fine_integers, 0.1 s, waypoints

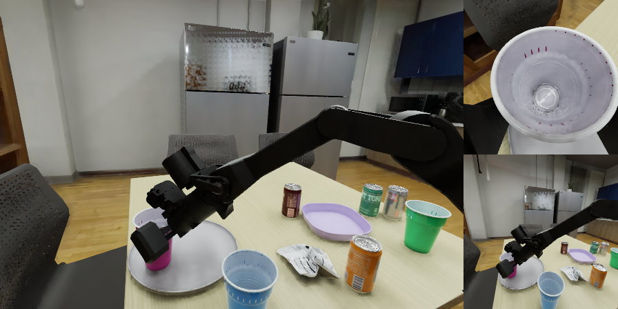R 478 388 80, 55 45 -70, 63 -78 -1, 74. Camera 19 425 393, 88 -39 -26, -40 -92 3
47828,38768,8039,-25266,-8900,-10538,7424

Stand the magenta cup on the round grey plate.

47806,38738,7868,-25453,-8743,-10605,7266
